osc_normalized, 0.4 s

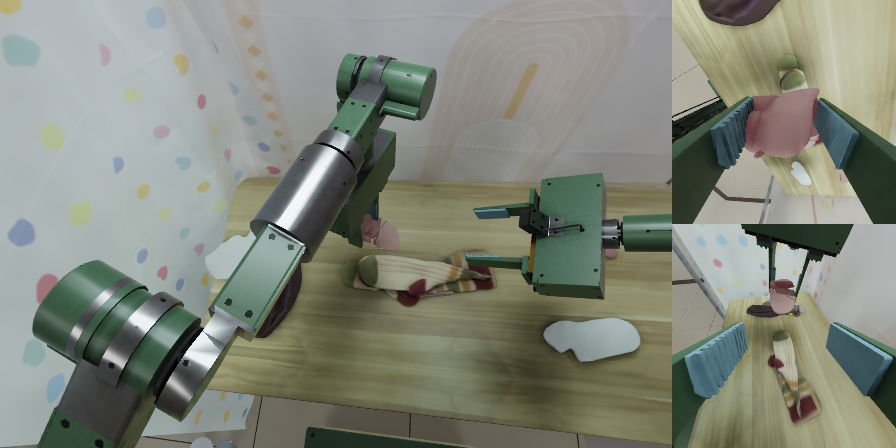R 477 -105 261, 15 86 -50, 98 -18 -1, 71. L 507 73 211, -17 0 -98, 92 -37 -16, 53. Camera 221 16 817, 42 15 -89, 11 -99 -12

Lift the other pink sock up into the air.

[0.000, 0.000, 0.000, 0.000, 0.000, 0.000, -0.63, 0.005, 0.008, 0.012, 0.011, -0.005, 0.049, -0.18]
